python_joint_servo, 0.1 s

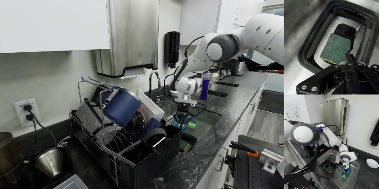R joints -21 63 -18 -84 41 102 10, 487 -223 -49, -20 63 -75, 95 32 2, 1. Camera 241 564 472, 54 -77 -34, -82 -57 -1
arm.servo_j([-0.364, 1.104, -0.312, -1.462, 0.722, 1.784, 0.179])
arm.gripper.move(0.001)

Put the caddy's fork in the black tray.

arm.servo_j([-0.380, 1.168, -0.309, -1.378, 0.709, 1.760, 0.193])
arm.gripper.move(0.000)
